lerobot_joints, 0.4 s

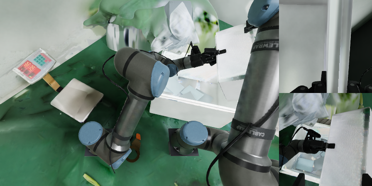R joints -103 -60 -84 -99 96 -13, 286 -425 826, 47 -1 -88, 1 -100 1, 88. L joints -126 -130 -93 -75 -41 38, 399 -448 591, -16 -79 59, 9 58 81, 24. Camera -194 17 1204, 49 -1 -87, 0 -100 0
{"right_j1.pos": -103.3, "right_j2.pos": -60.5, "right_j3.pos": -84.4, "right_j4.pos": -99.1, "right_j5.pos": 96.4, "right_j6.pos": -12.8, "right_grip.pos": 100, "left_j1.pos": -125.8, "left_j2.pos": -129.6, "left_j3.pos": -93.4, "left_j4.pos": -75.3, "left_j5.pos": -41.3, "left_j6.pos": 37.9, "left_grip.pos": 28}

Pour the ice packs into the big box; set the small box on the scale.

{"right_j1.pos": -103.3, "right_j2.pos": -60.5, "right_j3.pos": -84.4, "right_j4.pos": -99.1, "right_j5.pos": 96.4, "right_j6.pos": -12.8, "right_grip.pos": 100, "left_j1.pos": -126.8, "left_j2.pos": -130.7, "left_j3.pos": -94.6, "left_j4.pos": -73.3, "left_j5.pos": -45.6, "left_j6.pos": 40.2, "left_grip.pos": 0}
